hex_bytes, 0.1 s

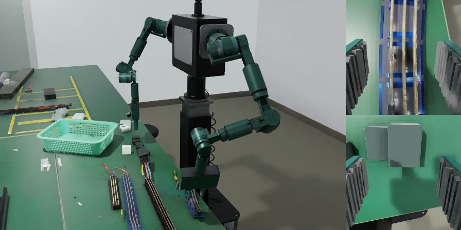R -220 800 1999, 0 100 0, -9 0 100, 46. L 96 830 1300, -6 91 42, 99 0 15, 44. Base. Camera 907, 0 34 94, 100 0 0

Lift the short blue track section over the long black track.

8008008008008008006DF80280484580080080074C800800800
